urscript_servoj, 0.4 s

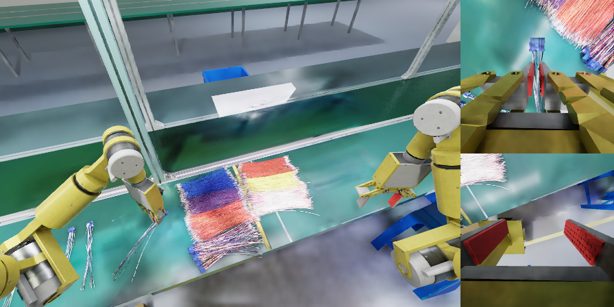R joints -57 84 -108 115 24 -143 -147, 413 -429 191, -1 -1 -100, -1 -100 1, 83. L joints -120 -88 140 -103 -28 120 -28, 421 245 100, -1 0 -100, -53 -85 0, 8. Torso joints 214. Base. Camera 59 1 764, 71 0 -71, -1 -100 -1
servoj([-0.9993, 1.4747, -1.8902, 2.0091, 0.4190, -2.5014, -2.5637]) # right
rq_move(0) # right
servoj([-2.1009, -1.5424, 2.4436, -1.8039, -0.4892, 2.0925, -0.4898]) # left
rq_move(230) # left
set_torso([0.214])
set_base([0.000, 0.000, 0.0000])

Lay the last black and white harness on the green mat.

servoj([-2.0518, -1.4667, 2.3045, -1.8738, -0.4724, 2.1314, -0.6242]) # left
rq_move(245) # left
set_base([0.000, 0.000, -0.0002])
